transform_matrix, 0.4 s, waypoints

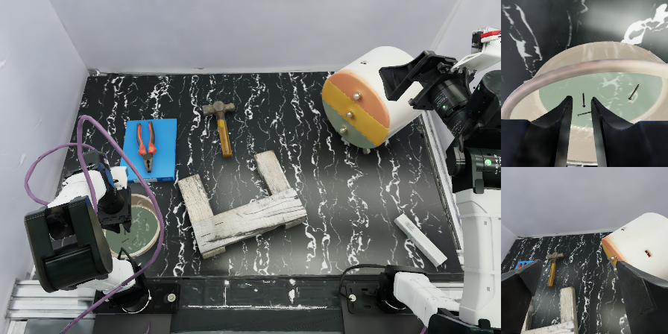R 329 -260 441, 97 25 -5, 21 -92 -34, 91. L 184 373 16, 11 2 -99, 16 -99 -1, 22. Camera -172 33 944, 50 0 -86, 1 -100 0
right matrix: 0.133 0.214 0.968 0.329 -0.317 -0.916 0.246 -0.260 0.939 -0.339 -0.054 0.441; gripper: 0.091
left matrix: 0.982 0.160 0.105 0.184 0.158 -0.987 0.022 0.373 0.107 -0.005 -0.994 0.016; gripper: 0.022

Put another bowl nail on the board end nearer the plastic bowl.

right matrix: 0.133 0.214 0.968 0.329 -0.316 -0.916 0.246 -0.260 0.939 -0.339 -0.054 0.442
left matrix: 0.985 0.159 0.060 0.176 0.159 -0.987 0.006 0.370 0.060 0.004 -0.998 0.009; gripper: 0.000
